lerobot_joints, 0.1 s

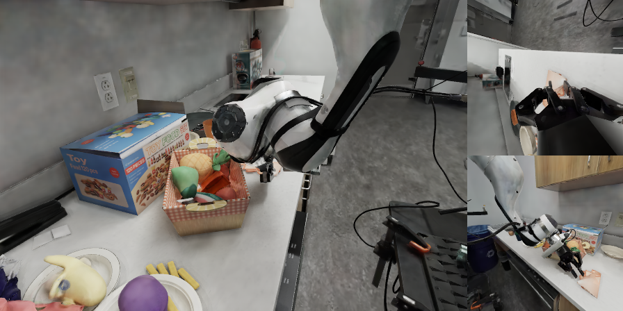R joints 31 29 -36 -124 -53 134 28, 533 -185 47, -2 -77 -64, -25 63 -74, 34. Camera 363 456 420, 37 -81 -46, -92 -39 -5
{"j1.pos": 31.2, "j2.pos": 28.9, "j3.pos": -35.5, "j4.pos": -124.4, "j5.pos": -52.5, "j6.pos": 134.3, "j7.pos": 28.3, "grip.pos": 39}

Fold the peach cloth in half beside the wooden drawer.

{"j1.pos": 31.4, "j2.pos": 28.8, "j3.pos": -35.5, "j4.pos": -124.4, "j5.pos": -52.4, "j6.pos": 134.0, "j7.pos": 28.3, "grip.pos": 38}
